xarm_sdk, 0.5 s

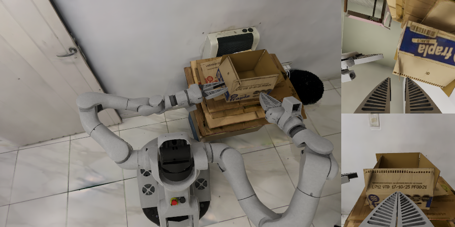R 236 -435 1006, 91 8 -40, 9 -100 1, 0. L 305 -265 1003, 12 -98 17, 96 7 -27, 35. Camera -195 30 1735, 46 -3 -89, -8 -100 -1
right.set_servo_cartesian([236.2, -434.9, 1006.5, 179.1, -66.3, 5.9])
right.set_gripper_position(0)
left.set_servo_cartesian([304.8, -265.1, 1003.0, -57.0, 71.4, -141.2])
left.set_gripper_position(245)

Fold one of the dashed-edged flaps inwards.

right.set_servo_cartesian([267.6, -432.8, 1007.7, 180.1, -65.1, 4.5])
left.set_servo_cartesian([308.9, -248.5, 1001.1, -64.7, 68.6, -148.2])
left.set_gripper_position(284)
